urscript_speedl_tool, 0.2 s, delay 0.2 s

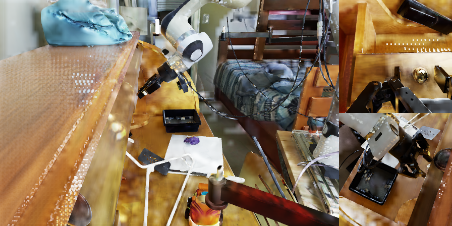R -119 314 958, -78 62 -6, 7 0 -100, 48. Camera 512, 0 39 92, 100 0 0

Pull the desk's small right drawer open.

speedl(in_tool([-0.001, 0.000, -0.001, 0.00, 0.00, 0.00]), a=5)
rq_move(106)
